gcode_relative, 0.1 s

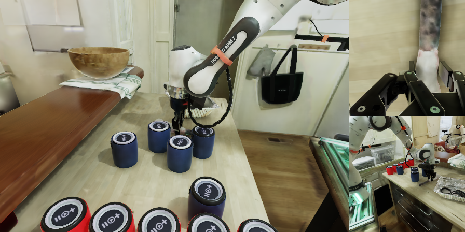R 655 -21 17, 1 -10 -100, -19 98 -10, 36. Camera 372 624 440, 38 -80 -45, -89 -45 4

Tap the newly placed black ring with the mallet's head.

G91 G1 X-1.3 Y0.2 Z12.8 A0.0 B0.1 C0.0 S0.0
